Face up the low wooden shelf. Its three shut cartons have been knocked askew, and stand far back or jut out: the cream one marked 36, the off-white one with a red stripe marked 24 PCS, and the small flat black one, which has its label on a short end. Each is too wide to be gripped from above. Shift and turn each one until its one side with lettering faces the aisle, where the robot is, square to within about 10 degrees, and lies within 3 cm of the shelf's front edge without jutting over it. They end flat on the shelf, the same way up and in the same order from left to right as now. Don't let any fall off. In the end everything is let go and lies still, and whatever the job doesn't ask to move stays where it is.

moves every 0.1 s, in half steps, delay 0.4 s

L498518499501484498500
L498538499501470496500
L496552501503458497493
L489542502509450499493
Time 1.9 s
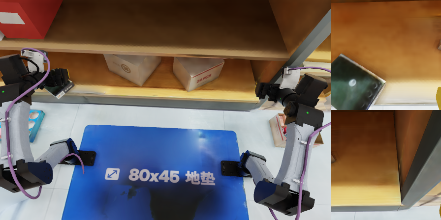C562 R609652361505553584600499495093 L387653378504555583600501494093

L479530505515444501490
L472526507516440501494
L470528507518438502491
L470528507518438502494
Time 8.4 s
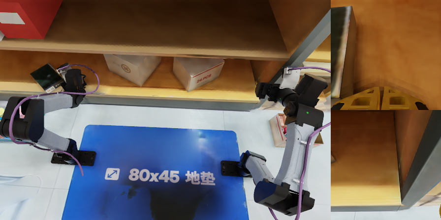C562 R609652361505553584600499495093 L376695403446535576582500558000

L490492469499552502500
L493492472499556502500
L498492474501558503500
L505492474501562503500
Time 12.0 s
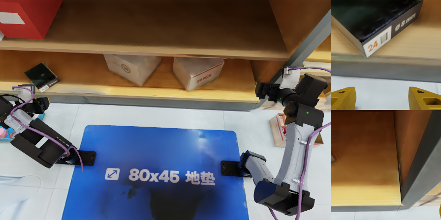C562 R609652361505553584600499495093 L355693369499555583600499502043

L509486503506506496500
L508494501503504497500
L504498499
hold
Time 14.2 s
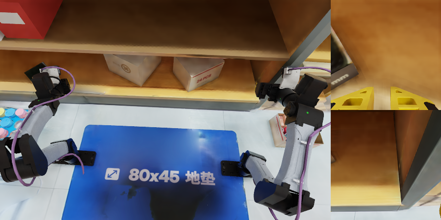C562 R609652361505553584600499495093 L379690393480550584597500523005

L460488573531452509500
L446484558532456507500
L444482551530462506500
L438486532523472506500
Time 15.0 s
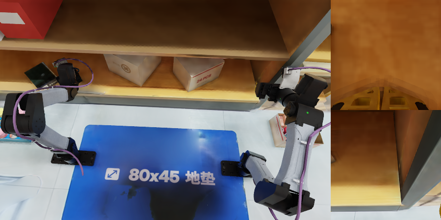C562 R609652361505553584600499495093 L373696412451540578585502552000

L480490449509530503500
L480490447507536505500
L485490450507542505500
L490490456507546505500
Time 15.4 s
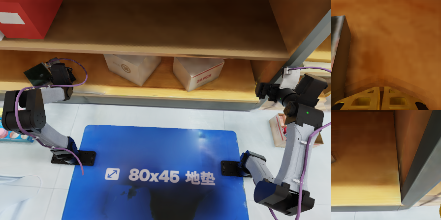C562 R609652361505553584600499495093 L363696408451538579585500552000

L492490457507550505500
L495490460507552505500
L497494461507554505500
L500500462505554504500
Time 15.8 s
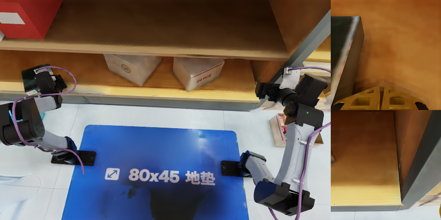C562 R609652361505553584600499495093 L357696401464538585592499540000

L500502462503556503500
L502502469501554503500
L499500478501550503500
L510504489501538503500
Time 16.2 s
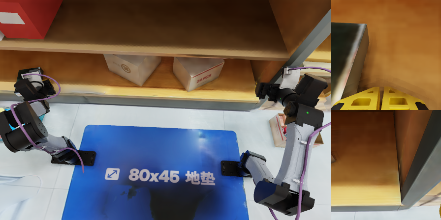C562 R609652361505553584600499495093 L350694394482535592598497520000

L519510494500526500500
L546508495500516500500
L564502493500508500500
L554488472494502500514
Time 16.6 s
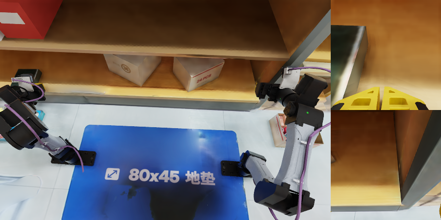C562 R609652361505553584600499495093 L347693389501534594600498499000

L542476451489498501506
L511470432483492500512
L498476421477490498507
L481486428475492498524
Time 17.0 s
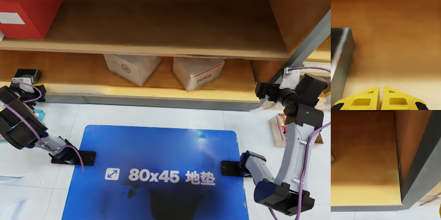C562 R609652361505553584600499495093 L354691388508533594600498492003

L482500441476498496518
L486514455477502494510
L493520466481504493500
L493526478484504492514
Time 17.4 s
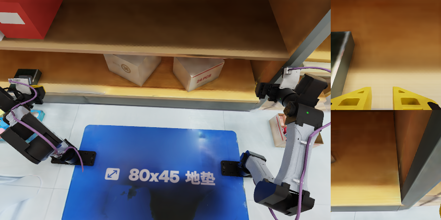C562 R609652361505553584600499495093 L351682377501540592600501498027

L492528487487504494514
L492524493489504494507
L489520494491502497500
L489516496492502497500
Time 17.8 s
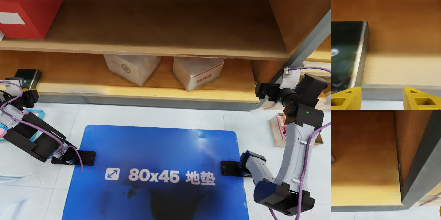C562 R609652361505553584600499495093 L348683372501547588600500498042

L486516497494502498500
L486518497494502498500
L491514497
L496510499
